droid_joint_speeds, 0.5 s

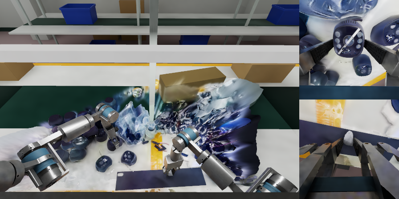R joints 128 -90 -133 -63 24 92 24, 342 -121 40, 1 0 -100, 24 -97 0, 30. L joints -125 -95 137 -45 -22 74 14, 527 235 49, 2 0 -100, -78 -63 -1, 83. Torso joints 193. Base. Camera 52 -1 933, 71 0 -70, 0 -100 0

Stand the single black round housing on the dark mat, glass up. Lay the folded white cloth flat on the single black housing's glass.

[-0.01, 0.11, -0.02, -0.22, 0.10, 0.14, -0.21, 0.83, 0.00, 0.08, 0.03, -0.25, -0.05, 0.18, 0.12, 0.27, 0.000, 0.000, 0.000, 0.000]
